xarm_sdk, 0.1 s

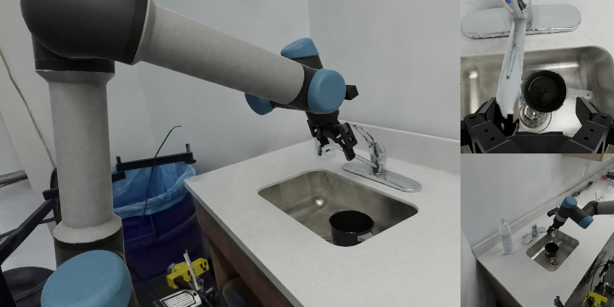R 625 98 130, 33 -6 -94, -15 -99 0, 85. Camera 52 -430 421, 42 85 -32, 86 -48 -15
arm.set_servo_cartesian([625.0, 97.8, 129.9, 179.8, -19.6, -8.8])
arm.set_gripper_position(850)

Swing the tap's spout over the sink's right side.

arm.set_servo_cartesian([626.4, 71.9, 131.0, 179.7, -20.2, -0.8])
